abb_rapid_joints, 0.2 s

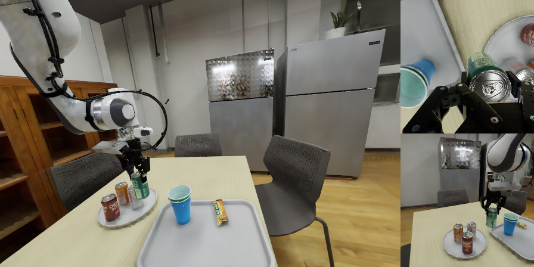R joints 1 15 12 -130 -7 144 24, 515 117 191, -2 -1 -100, 14 99 -1, 58. Camera 87 -302 482, 92 30 -24, 29 -95 -10
MoveAbsJ [1.0,15.2,11.6,-130.4,-7.3,143.6,24.3], vmax, fine, tool0;
g_MoveTo 58.5;

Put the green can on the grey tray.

MoveAbsJ [-2.4,8.4,11.4,-139.8,-4.3,146.9,18.2], vmax, fine, tool0;
g_MoveTo 18.7;
